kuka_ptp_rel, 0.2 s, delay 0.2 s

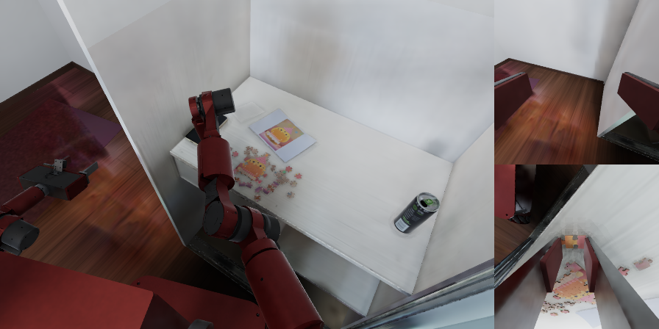R joints 160 -123 -58 -21 -51 88 -94, 558 -37 21, 7 -15 -99, 91 42 0, 23. L joints -63 -91 106 -130 24 39 -17, 462 410 44, 92 -3 -40, -2 -100 1, 92. Camera 54 -236 802, 57 13 -81, 23 -97 0

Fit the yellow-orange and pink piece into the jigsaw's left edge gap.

R: PTP_REL {A1 -0.09, A2 0.01, A3 -0.02, A4 -0.13, A5 -0.01, A6 0.00, A7 -0.10}
R: GRIP(15.4)
L: GRIP(91.6)
